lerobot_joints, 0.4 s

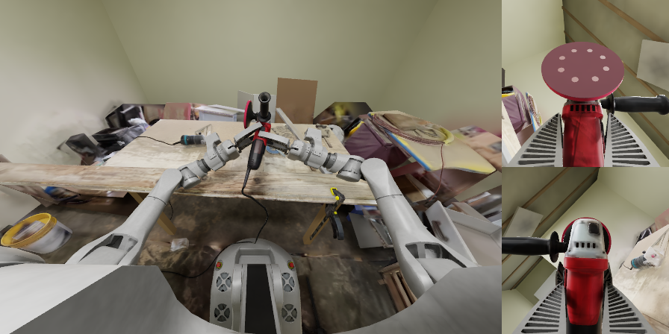R joints -65 -26 4 -101 74 -58 41, 384 -19 263, 36 92 15, 61 -11 -79, 58. L joints 61 26 10 -88 -83 42 -49, 408 -3 282, 36 -84 40, -59 13 80, 70. Base. Camera -103 27 552, 74 0 -67, 0 -100 0
{"right_j1.pos": -64.8, "right_j2.pos": -26.3, "right_j3.pos": 4.1, "right_j4.pos": -101.2, "right_j5.pos": 73.5, "right_j6.pos": -57.7, "right_j7.pos": 40.7, "right_grip.pos": 49, "left_j1.pos": 61.0, "left_j2.pos": 25.7, "left_j3.pos": 9.8, "left_j4.pos": -87.8, "left_j5.pos": -82.6, "left_j6.pos": 41.7, "left_j7.pos": -48.9, "left_grip.pos": 59, "forward.pos": 0.0, "left.pos": 0.0, "turn_left.pos": 0.0}

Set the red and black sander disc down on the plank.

{"right_j1.pos": -64.8, "right_j2.pos": -26.3, "right_j3.pos": 3.9, "right_j4.pos": -101.2, "right_j5.pos": 73.4, "right_j6.pos": -58.0, "right_j7.pos": 40.5, "right_grip.pos": 15, "left_j1.pos": 62.0, "left_j2.pos": 26.9, "left_j3.pos": 9.0, "left_j4.pos": -87.8, "left_j5.pos": -82.7, "left_j6.pos": 41.7, "left_j7.pos": -50.9, "left_grip.pos": 70, "forward.pos": 0.0, "left.pos": 0.0, "turn_left.pos": 0.0}
